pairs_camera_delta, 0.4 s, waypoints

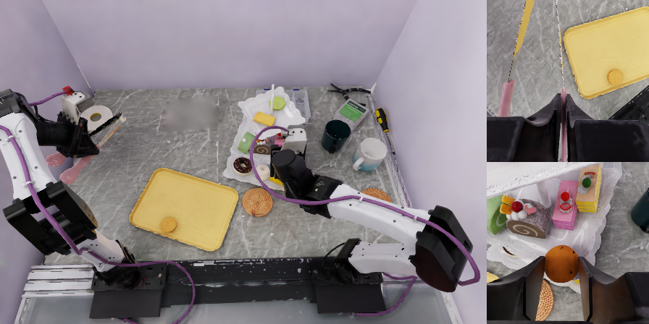R 115 -12 904, -7 -58 81, 100 -7 3, 42. L -392 -35 819, 49 -3 87, 80 41 -44, 5. Camera 941, 2 -53 -85

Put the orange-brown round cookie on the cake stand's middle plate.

R: position x=-10 y=-8 z=+32 rotation rx=+1.6 ry=-2.0 rz=+0.1 grip=-42 | L: position x=+0 y=+0 z=+0 grip=-5
